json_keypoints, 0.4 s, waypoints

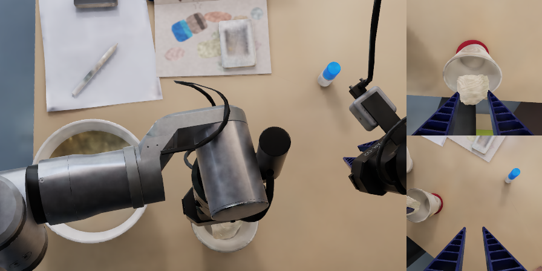R 350 -269 212, 25 32 -91, 57 -81 -13, 29. L 267 -75 132, -16 -2 -99, 10 -99 0, 46. Camera 250 -37 1031, 17 -1 -99, -5 -100 0
{"right": {"points": [319.5, -307.0, 321.9, 335.9, -249.2, 215.2, 363.6, -289.0, 209.1]}, "left": {"points": [287.2, -72.7, 250.1, 270.8, -108.0, 131.9, 264.2, -42.4, 131.6]}}

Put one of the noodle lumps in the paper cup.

{"right": {"points": [319.0, -306.1, 321.1, 335.1, -248.1, 214.3, 363.2, -288.5, 208.1]}, "left": {"points": [288.1, -69.8, 217.9, 270.4, -100.1, 100.0, 264.8, -46.3, 99.4]}}
